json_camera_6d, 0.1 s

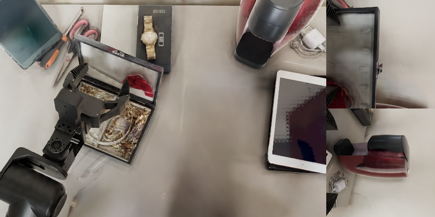R 372 -12 767, -32 -80 50, 94 -33 9, 94. L -125 -91 903, 37 -79 49, 92 37 -10, 94. Camera 954, 0 -27 -96
{"right": {"position": [0.372, -0.012, 0.767], "rotation": [-0.096, -0.501, -0.860, 0.941, -0.327, 0.085], "gripper": 0.094}, "left": {"position": [-0.125, -0.091, 0.903], "rotation": [0.106, -0.492, -0.864, 0.922, 0.375, -0.100], "gripper": 0.094}}

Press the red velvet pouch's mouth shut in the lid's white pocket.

{"right": {"position": [0.372, -0.012, 0.767], "rotation": [-0.096, -0.501, -0.860, 0.941, -0.327, 0.085], "gripper": 0.094}, "left": {"position": [-0.127, -0.088, 0.900], "rotation": [0.107, -0.493, -0.863, 0.923, 0.373, -0.098], "gripper": 0.094}}
